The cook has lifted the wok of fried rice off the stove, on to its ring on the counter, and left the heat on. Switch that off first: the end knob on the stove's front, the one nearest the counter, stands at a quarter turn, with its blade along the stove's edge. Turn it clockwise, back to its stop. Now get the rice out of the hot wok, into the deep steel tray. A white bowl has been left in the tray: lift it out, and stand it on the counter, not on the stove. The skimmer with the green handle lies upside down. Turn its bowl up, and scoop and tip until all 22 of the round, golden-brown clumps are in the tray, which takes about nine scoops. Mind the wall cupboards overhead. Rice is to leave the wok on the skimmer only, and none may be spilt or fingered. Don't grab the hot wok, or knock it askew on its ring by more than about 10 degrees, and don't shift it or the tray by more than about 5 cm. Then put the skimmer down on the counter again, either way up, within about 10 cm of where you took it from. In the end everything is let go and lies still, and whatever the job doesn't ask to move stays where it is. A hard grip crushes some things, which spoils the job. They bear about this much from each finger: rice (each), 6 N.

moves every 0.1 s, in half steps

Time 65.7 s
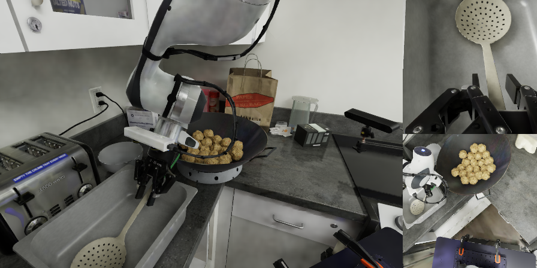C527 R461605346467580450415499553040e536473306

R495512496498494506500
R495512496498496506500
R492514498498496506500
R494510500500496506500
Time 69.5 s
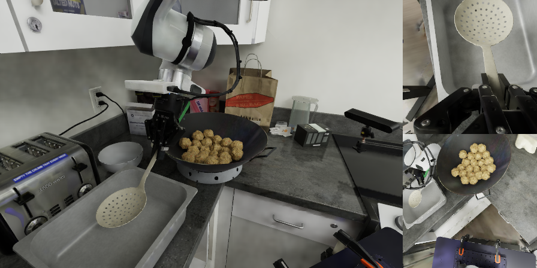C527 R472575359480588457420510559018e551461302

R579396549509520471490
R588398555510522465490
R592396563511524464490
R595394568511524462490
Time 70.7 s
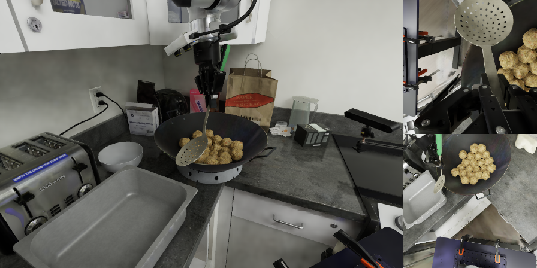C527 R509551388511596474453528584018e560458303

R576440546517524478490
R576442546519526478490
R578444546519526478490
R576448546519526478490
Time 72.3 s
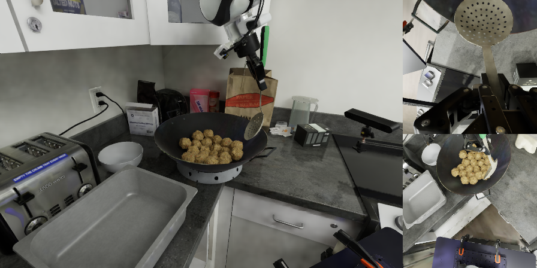C527 R553544415545589493503506600018e559459308

R525494535517506492490
R519492528516504494490
R511492526516502496490
R508490523513500498490
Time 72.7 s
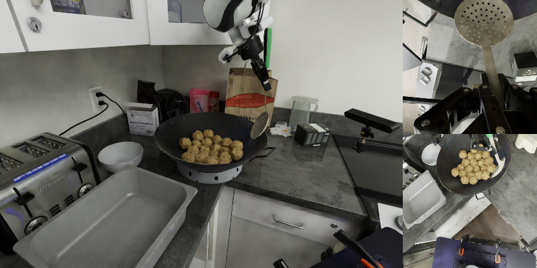C527 R558545419550587496507501600018e559460310

R506492523513500498490
R506492521513500498490
R508492523513500498490
R503490518511498499490
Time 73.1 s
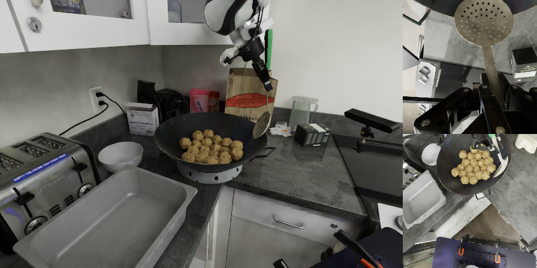C527 R560546420552586496509498600018e558461310

R500488515510498501490
R496486513510496501490
R494486513510496501490
R495486511510496503490
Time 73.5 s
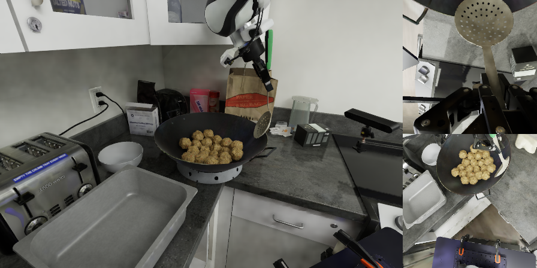C527 R561546421552585497510498600018e558461310

R493486510508496502490
R494488507506496502490
R496488501
R495490496
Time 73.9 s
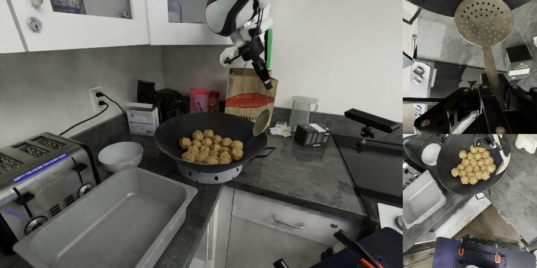C527 R560545423552585500508495600018e559461310

R496494493
R498498493
R500502494
R502504494
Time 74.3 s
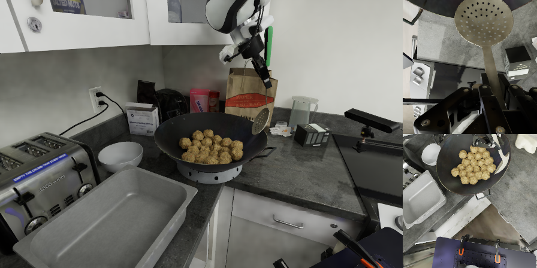C527 R560544422551586501508494600018e560460309

R502504499
hold
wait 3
R496504499
R492510498
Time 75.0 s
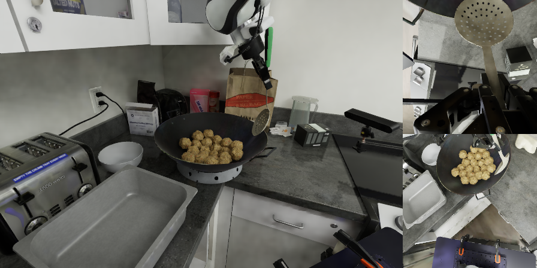C527 R560544422551586501508495600018e560460309

R491514495
R489516495
R487518494
R489514495
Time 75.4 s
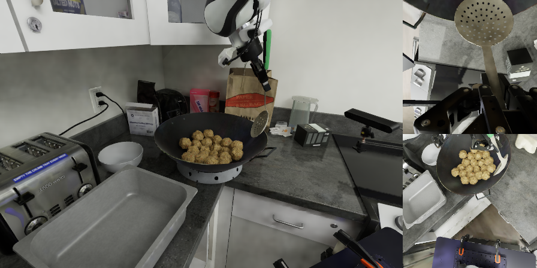C527 R559546421552586501508494600018e559460309

R492516498
R494520500
R496522501
R498524501
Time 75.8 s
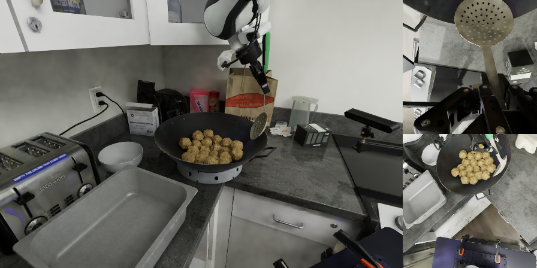C527 R558548420551586501507494600018e559460309

R495526503
R495528503
R495522503
R493522504
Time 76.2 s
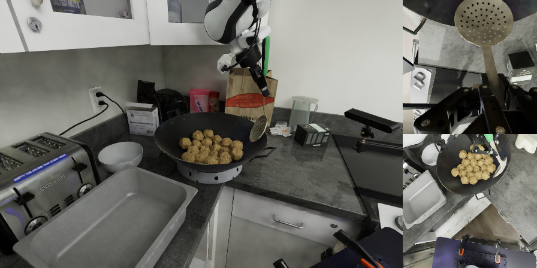C527 R558550420551586501507494600018e559460309

R490522505
R490524505499502502490
R488528505
R490524505
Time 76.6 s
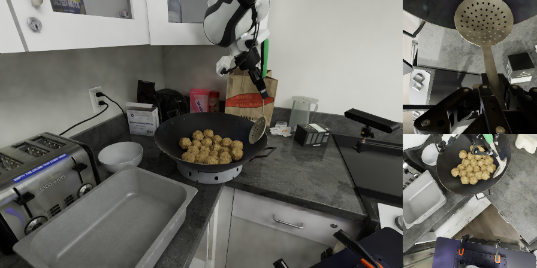C527 R557552420552586502507494600018e558460309

R488524505
R486526504
R482528503498502506490
R484526504498502506490
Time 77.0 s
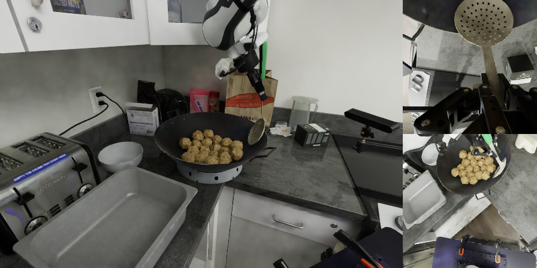C527 R556554420552586503506493600018e557461309

R482528503498504506490
R482528503498504506490
R482528505498504506490
R484526506498504506490
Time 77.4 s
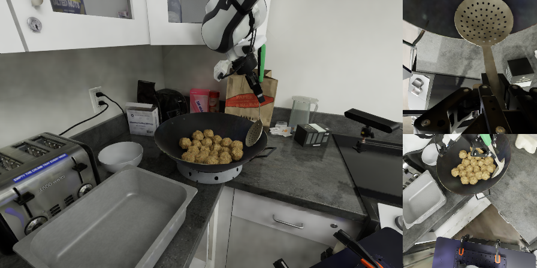C527 R555556420551586503506493600018e557461310

R484526506498504506490
R482526505498504508490
R480528504498504508490
R480528504497502510490
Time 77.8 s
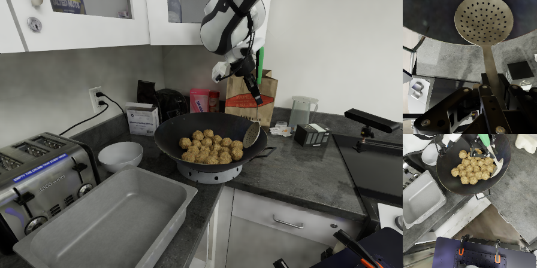C527 R553558420549587503507493600018e556462310

R480530504497502510490
R480530504497502510490
R477534506497502512490
R475538505496502513490
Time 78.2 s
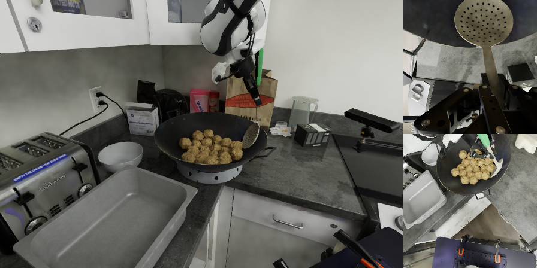C527 R553559421548588503507493599018e556462310

R471540506498502514490
R469542507497502516490
R465544506497500516490
R460544507497500518490
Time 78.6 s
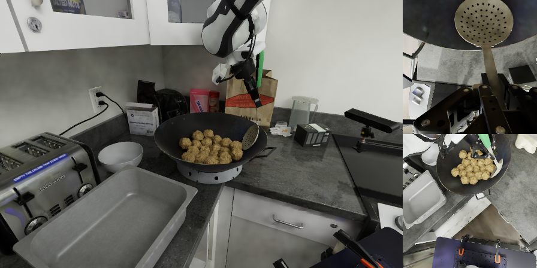C527 R553561421547588503508493599018e556462310

R457548506499500518490
R500500500500500500490
R500500500
hold
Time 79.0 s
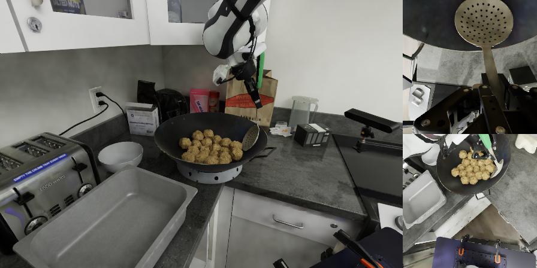C527 R553561421547588503508493599018e556462311

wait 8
R491500502499502502490
R484502504497502503490
R482504499484502504490
R481506494471502506490
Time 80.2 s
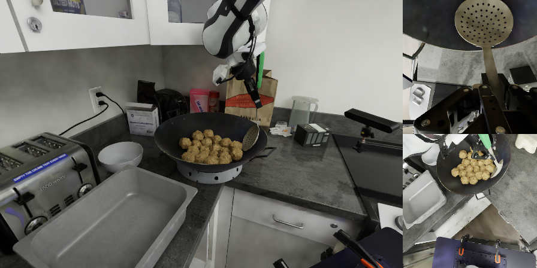C527 R553561420547588501509494599018e556462311

R480508496471500506490
R479514502477498508490
R479520506496498505490
R477520508513498504490
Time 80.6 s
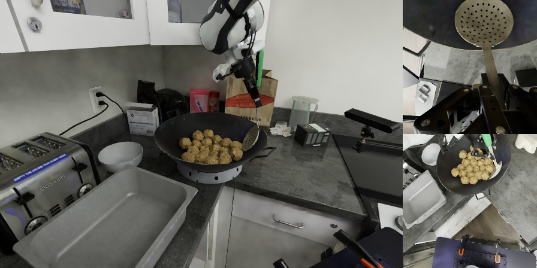C527 R553561420546589496509500600018e555464313

R476518512529498502490
R476516516543496504490
R475514515536496506490
R476512510526496512490
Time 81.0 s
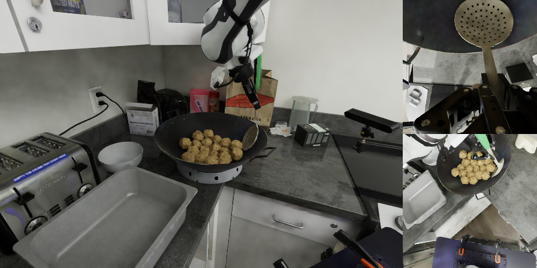C527 R552563421549587507508487599018e555462310

R475510505502498515490
R475510505485498516490
R474512505470498518490
R472512504459498517490
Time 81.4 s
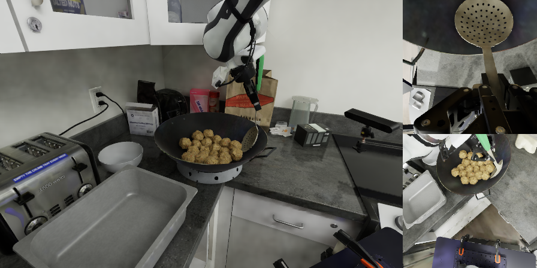C527 R553563420545589502510493599018e556462310

R468514503466498515490
R464520502476496512490
R465522506498496508490
R465522506517496507490
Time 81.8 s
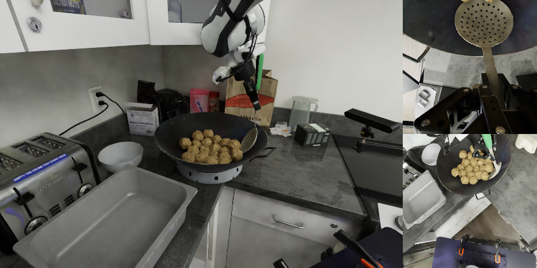C527 R552564421543590496510500600018e554464314

R466520511531496507490
R467516513541496508490
R471510508535498510490
R478504504521498513490
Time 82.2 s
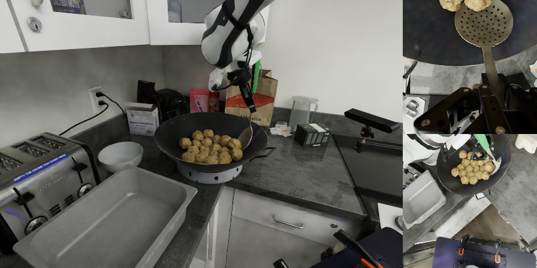C527 R549566423544589510508485599018e555462311

R485506494498500514490
R486508490479500515490
R486508490478498512490
R484508491480498511490
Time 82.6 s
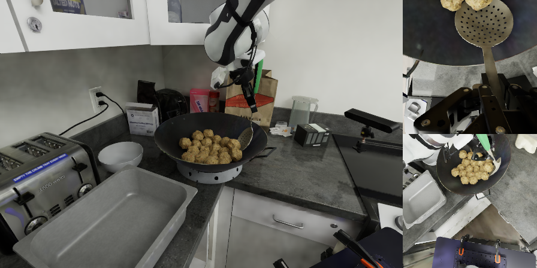C527 R550566422541591507509488599018e556462310

R477510493487498509490
R475512493490498505490
R475512493490498505490
R475512493490498505490
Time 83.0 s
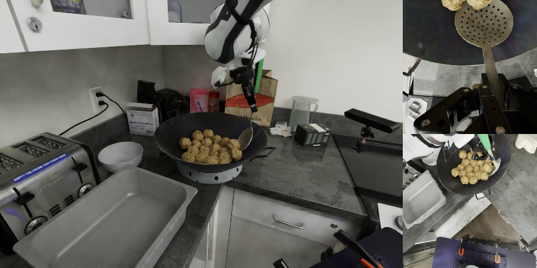C527 R550566422540591506508490599018e556462311

R477512493492500506490
R477512493492500506490
R479512492492500506490
R479512492494500507490
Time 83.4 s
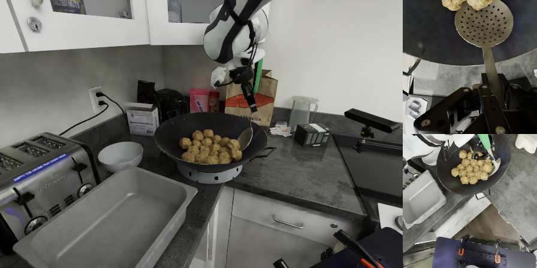C527 R550566423540591505508491599018e556463311

R479510492494500507490
R479510492494500507490
R481510494498502506490
R484510497503502503490
R483512493488502505490
R481514488475502507490
R481516488475502507490
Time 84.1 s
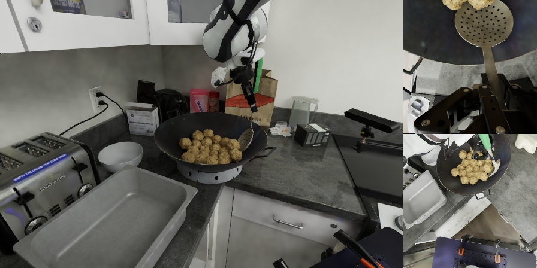C527 R550566422540592501509495599018e555463312

R478518491481500509490
R473518498502500509490
R471518500519500508490
R472516504533500508490
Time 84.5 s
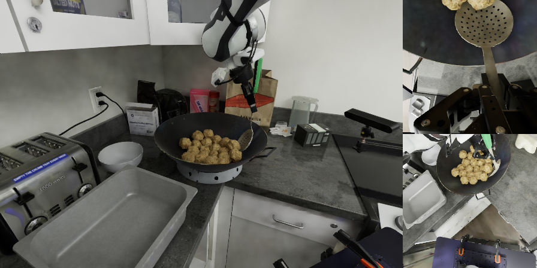C527 R550567424540592502509494599018e554464313

R472512504544498507490
R476508495533498508490
R487502488521498508490
R494502486497500512490
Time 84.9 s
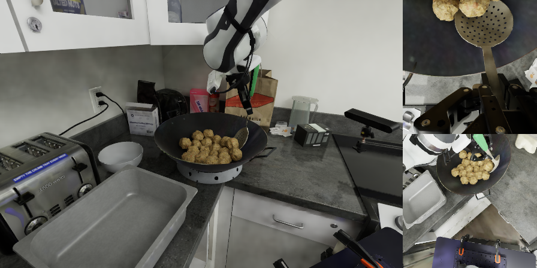C527 R547569424540591515508481598018e555462310

R494504486481500513490
R491508483466500515490
R486510477454500514490
R478514481463498512490
